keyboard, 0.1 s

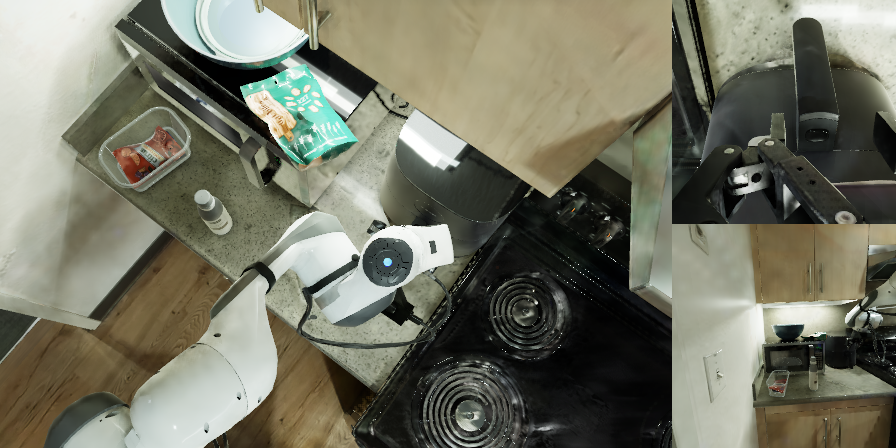R 140 1175 263, 19 94 28, -81 -1 58, 61. Camera 1373, 0 97 25, 100 0 0

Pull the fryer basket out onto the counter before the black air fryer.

> x1
